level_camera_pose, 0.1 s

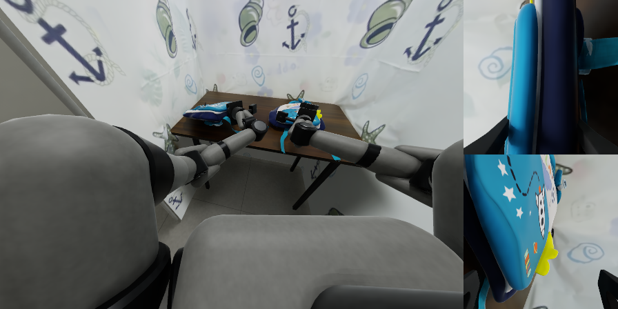R 334 319 542, 43 29 85, 13 -96 26, 89. L -14 326 625, -44 28 85, 13 96 -25, 42. Base. Camera 426, 0 72 69, 100 0 0
R583580385543529585513404526089 L497582406456528585513596475042 B500500500

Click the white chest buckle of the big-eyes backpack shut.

R583580385543529585513404526090 L497585406458533584515594471081
